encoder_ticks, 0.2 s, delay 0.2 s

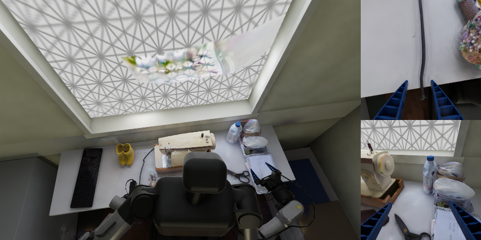R joints 23 -13 -61 -109 74 -83 15, 242 -407 260, 88 39 -28, 40 -92 -2, 101. L joints 56 54 -6 -132 -159 -37 -117, 86 358 49, 35 0 -94, 1 -100 0, 39. Camera -143 34 1422, 52 3 -85, 3 -100 -2
2308,1903,1359,809,2892,1107,2222,101,2687,2659,1984,547,239,1631,718,39

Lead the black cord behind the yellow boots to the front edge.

2308,1903,1359,809,2892,1107,2222,101,2674,2618,1976,572,230,1639,742,30
